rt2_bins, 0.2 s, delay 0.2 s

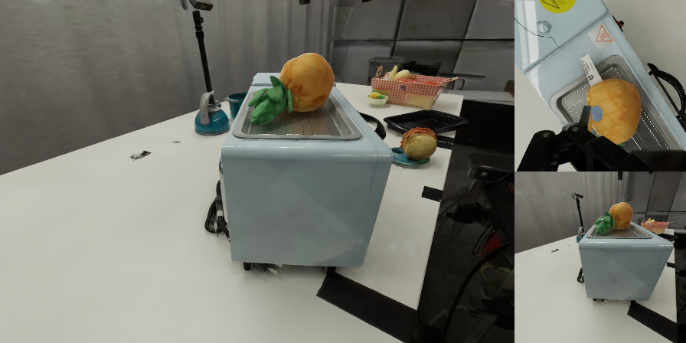R 499 23 338, 1 -12 -99, -98 19 -4, 88. Camera 403 455 317, 40 -76 -51, -89 -45 -3

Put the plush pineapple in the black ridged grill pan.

0 128 128 128 128 128 128 0
